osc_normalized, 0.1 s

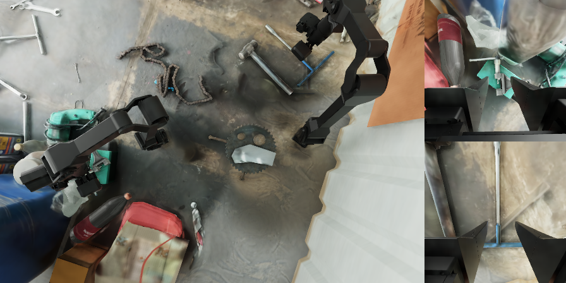R 366 -303 74, 6 6 -100, 69 -73 0, 49. L -124 533 168, -21 39 -90, 87 49 1, 40. Camera -50 55 861, 4 3 -100, 0 -100 -3

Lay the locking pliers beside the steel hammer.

[0.181, -0.240, -0.020, 0.032, -0.089, -0.275, -0.16, 0.000, 0.000, 0.000, 0.000, 0.000, 0.000, 0.07]
